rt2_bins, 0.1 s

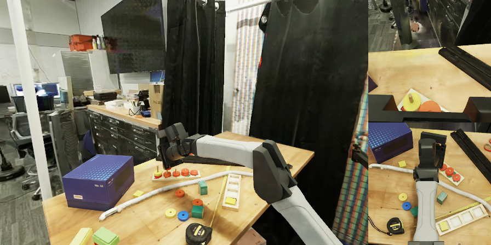R 642 13 63, 85 -17 -50, -18 -98 3, 32. Camera 66 440 447, 71 -66 -25, -69 -73 -4

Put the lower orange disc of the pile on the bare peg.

0 129 128 128 128 128 128 181
